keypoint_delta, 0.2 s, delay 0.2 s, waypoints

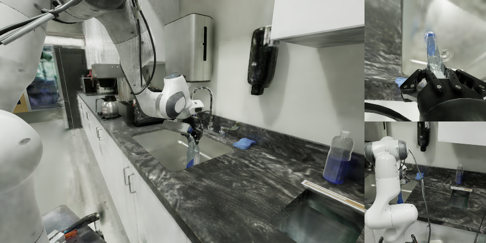R 53 322 785, 26 91 33, -78 -1 62, 41. Camera 372, 0 27 96, 100 0 0

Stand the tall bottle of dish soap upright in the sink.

R501501500468500526531501476
